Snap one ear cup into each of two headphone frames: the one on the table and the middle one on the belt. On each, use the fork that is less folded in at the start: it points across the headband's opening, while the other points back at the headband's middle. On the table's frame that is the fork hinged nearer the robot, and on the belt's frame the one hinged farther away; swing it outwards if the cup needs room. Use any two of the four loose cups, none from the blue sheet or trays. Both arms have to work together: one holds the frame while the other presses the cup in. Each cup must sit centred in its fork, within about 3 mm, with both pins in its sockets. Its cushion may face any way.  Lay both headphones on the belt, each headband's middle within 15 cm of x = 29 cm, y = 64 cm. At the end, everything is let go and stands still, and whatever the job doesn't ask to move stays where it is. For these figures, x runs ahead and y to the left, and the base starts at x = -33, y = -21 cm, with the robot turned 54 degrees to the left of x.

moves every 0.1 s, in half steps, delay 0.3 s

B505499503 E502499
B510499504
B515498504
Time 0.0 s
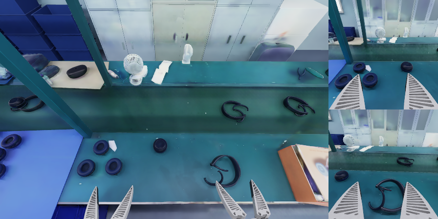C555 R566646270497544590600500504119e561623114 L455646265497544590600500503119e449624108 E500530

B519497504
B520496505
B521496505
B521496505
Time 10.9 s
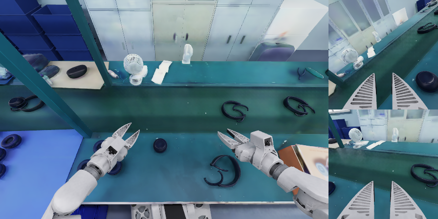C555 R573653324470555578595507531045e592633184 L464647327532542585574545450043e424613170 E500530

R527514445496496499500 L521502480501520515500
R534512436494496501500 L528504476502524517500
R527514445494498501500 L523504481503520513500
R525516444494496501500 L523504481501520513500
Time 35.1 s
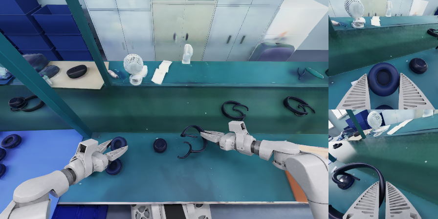C555 R552672333438559552578535552014e605627210 L445665313534565568593490464084e427615174 E500530

L577486487516504485490
L577486487516502483490
L575484489514502483490
L575484489514502485490
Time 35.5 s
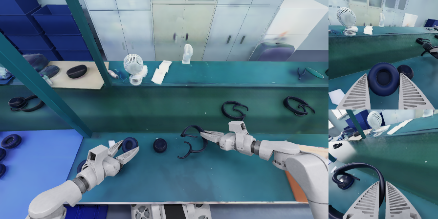C555 R552672333438559552578535552014e605627210 L460662312541554574590486460084e435622167 E500530

L575482489516502485490
L579484488516504485490
L577486487516504485490
L575484489516504483490
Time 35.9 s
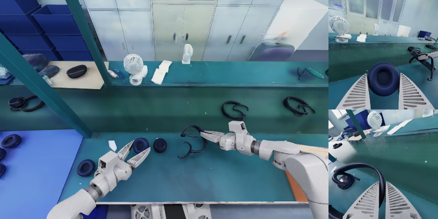C555 R552672333438559552578535552014e605627210 L477659310548539579588481456084e446628159 E500530

L575486489514502483490
L571488488514502485490
L562488490511502488490
L551492492509502490490
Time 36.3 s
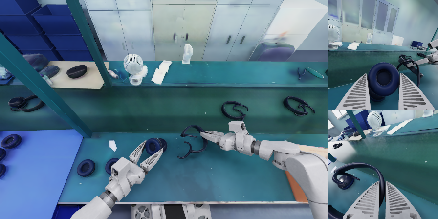C555 R552672333438559552578535552014e605627210 L490656308553527581585479452084e453630155 E500530

L541492493508502492490
L526494496506500493490
L521498497
L521502497
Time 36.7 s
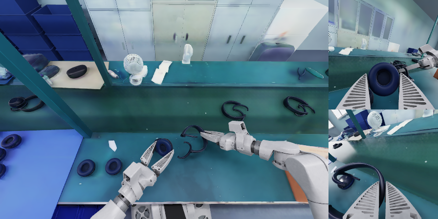C555 R552672333438559552578535552014e605627210 L502654307556517581582477448083e460632152 E500530

L519504496
L515506497
L513506499
L513504499500500498490
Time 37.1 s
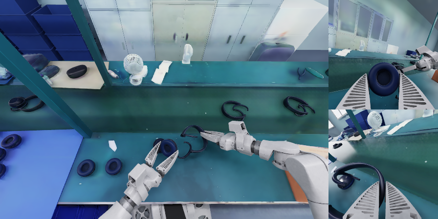C555 R552672333438559552578535552014e605627210 L507653306556514582582476448083e462632151 E500530

L513504499
L513504499
L509504498
L502502499
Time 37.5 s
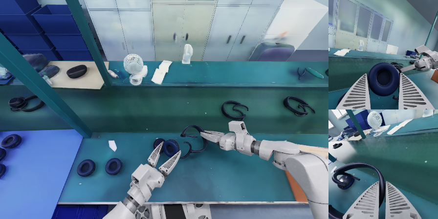C555 R552672333438559552578535552014e605627210 L509654306556513582582475448083e463632151 E500530

hold
hold
L511504496
L520508494
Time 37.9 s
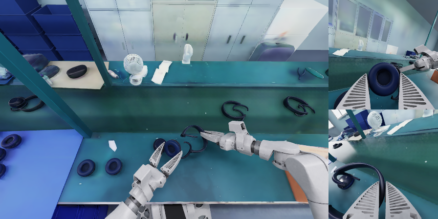C555 R552672333438559552578535552014e605627210 L510654306556513582582475448083e464632151 E500530

L524510495500500498490
L523510497
L521508497
L517506498
L511506498
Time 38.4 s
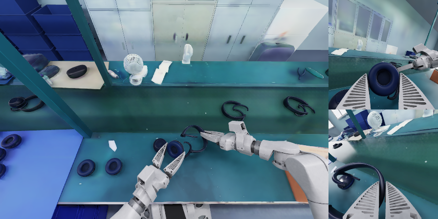C555 R552672333438559552578535552014e605627210 L515656306556512582581475448083e466632150 E500530

L508504500
L511504498
L511504498
L509506498
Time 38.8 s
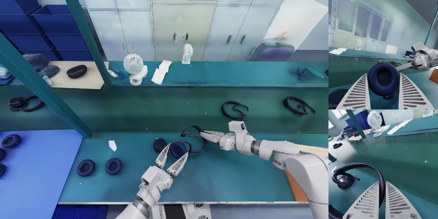C555 R552672333438559552578535552014e605627210 L517657305556512582581475448083e467633150 E500530

L511502498
L511502498
L511502496
L509502496
